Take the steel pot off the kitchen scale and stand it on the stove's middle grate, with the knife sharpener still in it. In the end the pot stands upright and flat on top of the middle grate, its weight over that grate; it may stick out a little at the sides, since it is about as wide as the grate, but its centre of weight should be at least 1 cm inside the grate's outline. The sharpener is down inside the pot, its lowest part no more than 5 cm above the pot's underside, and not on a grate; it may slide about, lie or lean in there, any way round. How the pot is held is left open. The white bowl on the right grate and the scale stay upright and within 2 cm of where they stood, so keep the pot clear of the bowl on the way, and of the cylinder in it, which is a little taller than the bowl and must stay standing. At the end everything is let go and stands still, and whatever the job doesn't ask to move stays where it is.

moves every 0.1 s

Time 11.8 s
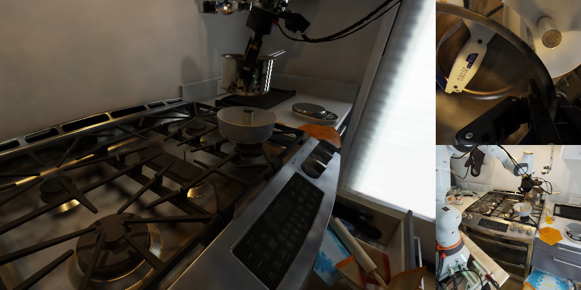C527 R517529411477597511490509401008e581424304

R442493437501493500492
R442493438500493501492
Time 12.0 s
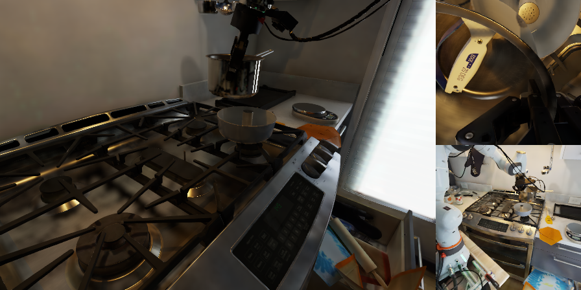C527 R507529402476597510494509401008e580423301

R443493440500494501492
R443494441501495501492
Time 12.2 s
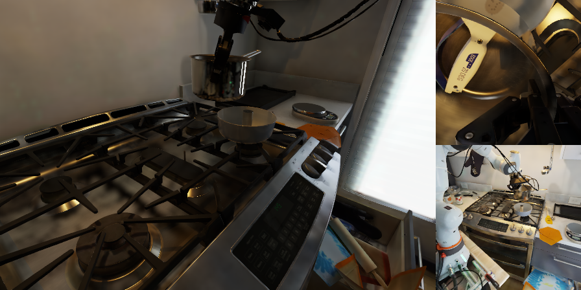C527 R497529393475597509497509400008e578422298

R443495442501495500492
R444502443501496500492
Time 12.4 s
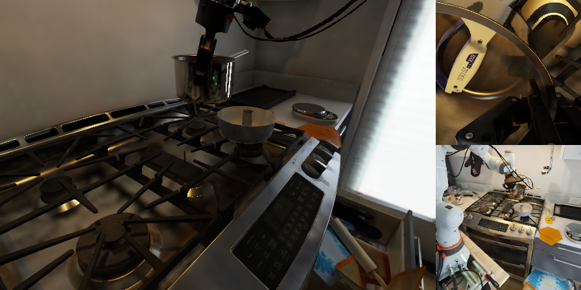C527 R487529384475596508500509400008e576422296

R445508445
R453522454
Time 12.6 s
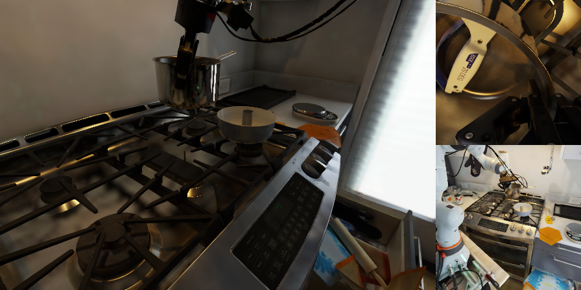C527 R478530374475596508502509400008e574422294

R459534464
R472545478
